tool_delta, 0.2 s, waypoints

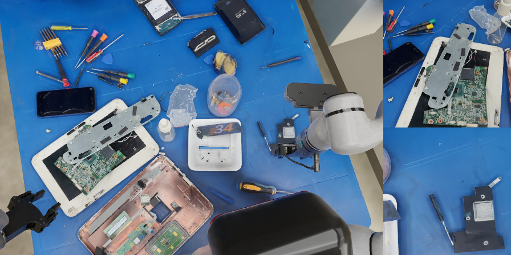R 234 887 146, 0 100 0, 100 0 -3, 47. L -309 829 34, 35 82 46, 80 0 -60, 40. Camera 959, 0 97 23, 100 0 0

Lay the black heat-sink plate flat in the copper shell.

R526501514500500500511 L500500500500500500499
